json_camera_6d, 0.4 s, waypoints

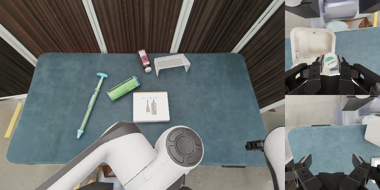R 403 180 518, 1 39 92, -100 -4 3, 85. L 78 218 575, 1 39 92, -99 -13 6, 28. Camera 863, -1 -39 -92
{"right": {"position": [0.403, 0.180, 0.518], "rotation": [-0.049, 0.920, -0.390, -0.999, -0.041, 0.029], "gripper": 0.085}, "left": {"position": [0.078, 0.218, 0.575], "rotation": [-0.140, 0.913, -0.384, -0.990, -0.126, 0.062], "gripper": 0.028}}

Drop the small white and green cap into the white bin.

{"right": {"position": [0.403, 0.179, 0.519], "rotation": [-0.049, 0.920, -0.390, -0.999, -0.040, 0.029], "gripper": 0.085}, "left": {"position": [0.131, 0.266, 0.627], "rotation": [-0.197, 0.903, -0.383, -0.980, -0.179, 0.084], "gripper": 0.000}}
